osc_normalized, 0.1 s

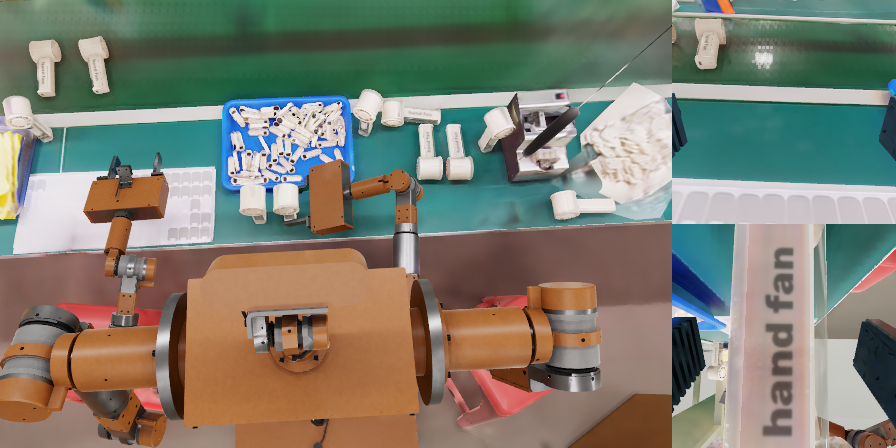R 364 49 63, 1 86 -51, -100 1 -1, 68. L 468 392 145, 94 1 -35, 2 -100 3, 88. Camera -49 -39 1253, 29 -2 -96, -5 -100 0

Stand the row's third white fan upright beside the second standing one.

[0.000, -0.044, 0.025, -0.018, -0.002, 0.015, -0.53, 0.000, 0.000, 0.000, 0.000, 0.000, 0.000, -1.00]
